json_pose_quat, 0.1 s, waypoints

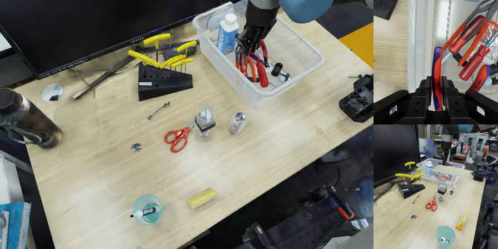R 571 -158 199, 0 0 -100, -7 -100 0, 12. Camera 292 305 715, 35 -29 -89, -64 -77 -1
{"arm": {"position": [0.571, -0.158, 0.199], "rotation": [0.002, 0.999, -0.033, 0.000], "gripper": 0.012}}

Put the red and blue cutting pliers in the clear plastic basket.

{"arm": {"position": [0.553, -0.208, 0.127], "rotation": [0.002, 1.000, 0.002, 0.000], "gripper": 0.000}}
